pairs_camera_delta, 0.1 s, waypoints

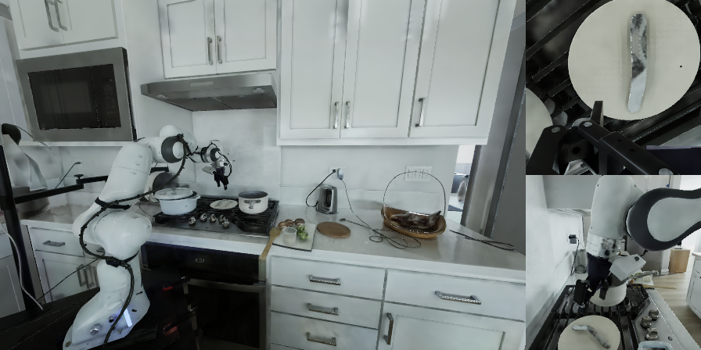R -296 96 1288, 7 94 32, -70 -19 69, 87. Camera 486, 0 -99 -17

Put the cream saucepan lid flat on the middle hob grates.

done
